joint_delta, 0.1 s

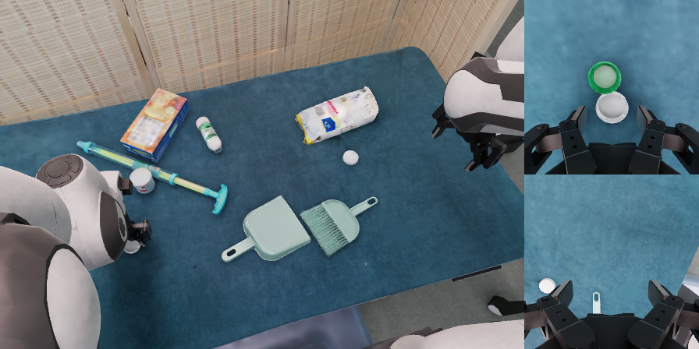R joints -14 -16 -16 -150 -6 135 8, 356 -457 202, 0 0 -100, -98 -20 0, 85. L joints -6 16 5 -146 -4 161 -29, 453 251 33, 0 1 -100, -23 -97 -1, 58. Camera 95 51 840, 46 -16 -87, -33 -95 0

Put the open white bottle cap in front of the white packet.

R500500500500500500500501 L504513495502494511506501
